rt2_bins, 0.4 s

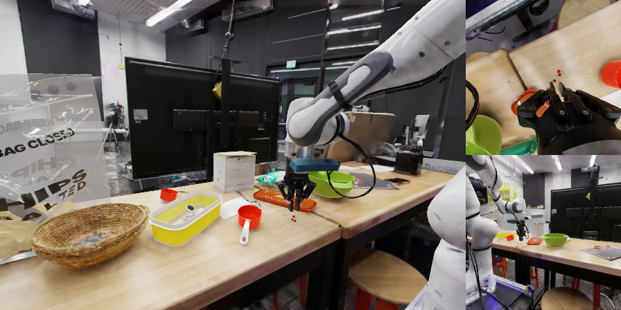R 396 20 36, 0 0 -100, 43 90 0, 19. Camera -25 579 323, 80 -58 -18, -58 -81 3

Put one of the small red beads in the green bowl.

0 127 128 119 128 128 128 198
